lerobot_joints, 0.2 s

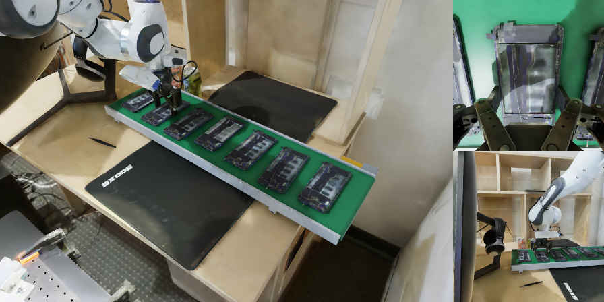R joints 15 46 2 -88 -2 135 19, 677 209 54, 0 0 -100, -4 -100 0, 76. Camera 102 -468 646, 60 44 -67, 59 -81 -1
{"j1.pos": 15.2, "j2.pos": 46.2, "j3.pos": 2.2, "j4.pos": -87.8, "j5.pos": -2.3, "j6.pos": 134.8, "j7.pos": 19.4, "grip.pos": 86}

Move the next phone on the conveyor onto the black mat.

{"j1.pos": 15.2, "j2.pos": 45.7, "j3.pos": 2.2, "j4.pos": -88.2, "j5.pos": -2.3, "j6.pos": 134.7, "j7.pos": 19.4, "grip.pos": 40}
